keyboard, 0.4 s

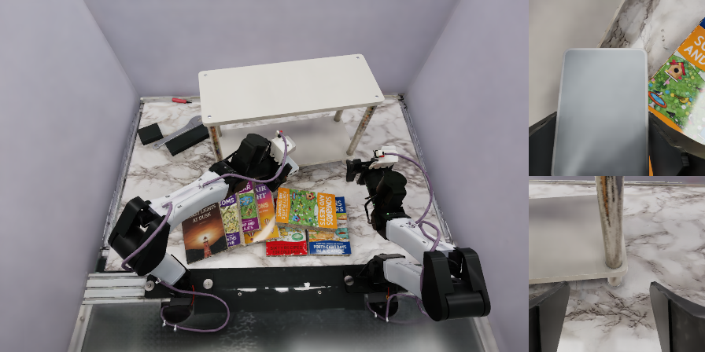R 321 800 500, -9 12 99, 100 0 9, 78. L 46 789 462, 66 55 50, 60 1 -80, 74. Camera 945, 0 87 49, 100 0 0

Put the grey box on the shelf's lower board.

R> x1 L> d41 f10 w20 i2 q4 l2 x17
